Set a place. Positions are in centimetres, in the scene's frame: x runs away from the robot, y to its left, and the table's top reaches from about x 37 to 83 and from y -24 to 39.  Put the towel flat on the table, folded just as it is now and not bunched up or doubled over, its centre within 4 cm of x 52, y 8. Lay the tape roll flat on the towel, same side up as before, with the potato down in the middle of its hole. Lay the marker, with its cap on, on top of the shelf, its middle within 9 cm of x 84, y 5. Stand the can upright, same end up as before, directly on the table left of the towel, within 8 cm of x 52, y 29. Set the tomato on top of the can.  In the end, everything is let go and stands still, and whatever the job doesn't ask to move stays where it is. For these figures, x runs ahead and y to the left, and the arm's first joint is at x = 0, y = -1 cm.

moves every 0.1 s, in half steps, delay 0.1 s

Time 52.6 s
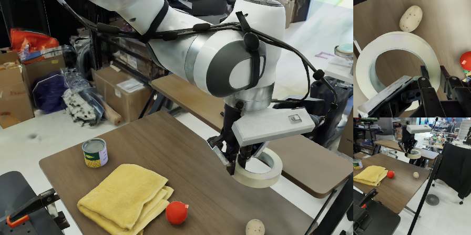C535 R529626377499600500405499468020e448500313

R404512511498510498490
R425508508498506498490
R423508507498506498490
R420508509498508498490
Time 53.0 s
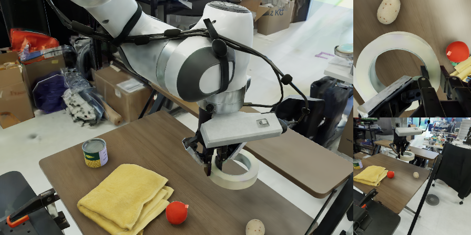C535 R516629379499600501404499474020e444495314

R410512510498510498490
R429506508498506498490
R426508510498506498490
R422508509498508498490
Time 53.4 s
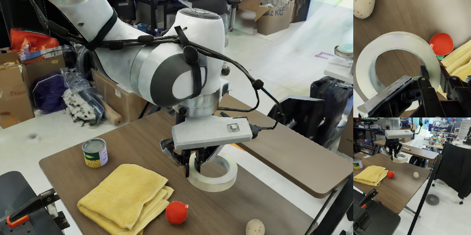C535 R505632381499600501402499479020e440492316

R412512510498510498490
R431506508498506498490
R428508510498506496490
R424508512498508496490
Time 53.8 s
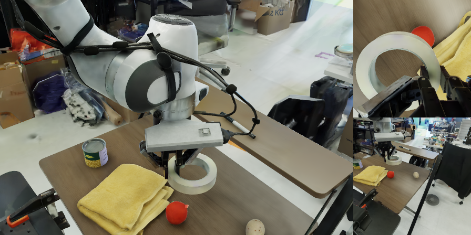C535 R494635382498600501401499484020e437490317

R414512512498508496490
R432506510496504498490
R428506512496504498490
R428508512498506496490
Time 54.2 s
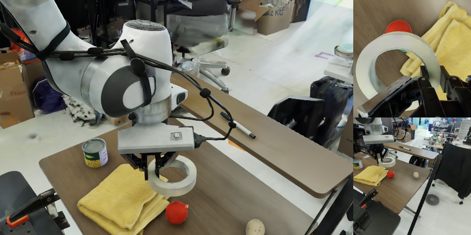C535 R483637384498600501401498489020e434488320

R418512515498508496490
R434508511498504496490
R430510510498504496490
R430512512498506496490
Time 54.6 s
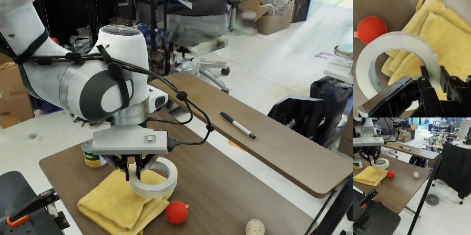C535 R472640386498600501400498495020e430488323

R426514512496506496490
R436510511496504496490
R453518509
R471524507
